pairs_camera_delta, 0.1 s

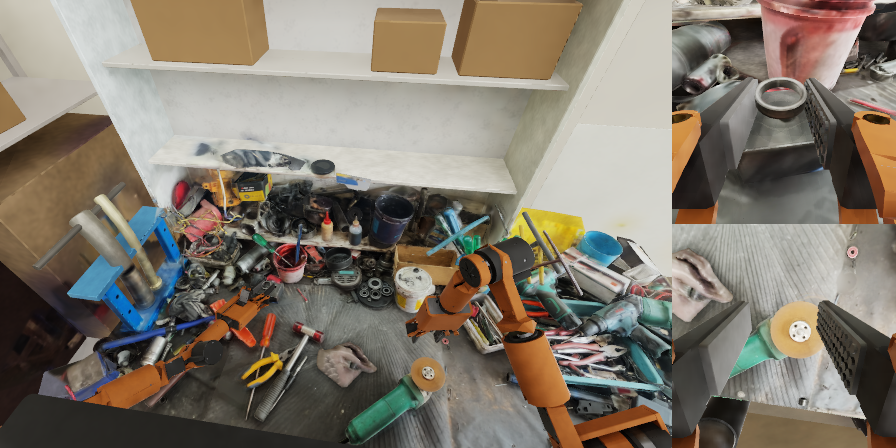R 209 264 746, 0 59 80, 100 -3 2, 45. L -229 204 1051, 38 -35 86, 91 28 -30, 31. Base. Head 8 44. Camera 927, 0 -72 -69

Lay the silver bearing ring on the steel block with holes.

R: position x=+0 y=+0 z=+0 rotation rx=+0.0 ry=-0.1 rz=+0.0 grip=+2 | L: position x=+1 y=-1 z=+1 rotation rx=-0.2 ry=+0.2 rz=+0.0 grip=-31 | base forward=+0 left=+0 turn_left=+0.0 | head pan=+0.0 tilt=-0.1
